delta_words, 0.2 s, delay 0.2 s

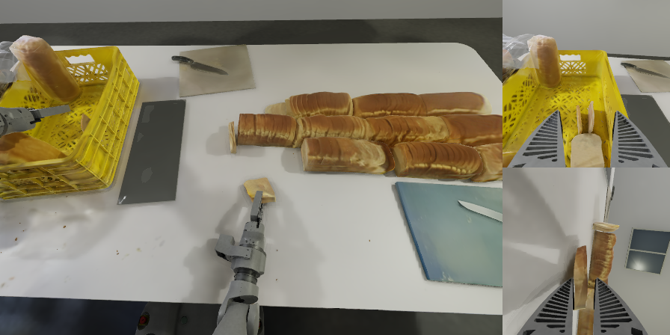R 11 677 284, 17 26 95, -8 -96 28, 36. L -634 479 501, -7 59 80, 100 0 9, 93. Camera 721, -2 86 51, 100 3 0

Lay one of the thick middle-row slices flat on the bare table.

R left 18 up 21 near 35 cw 2 tipleft 9 open 1 L down 1 open 2
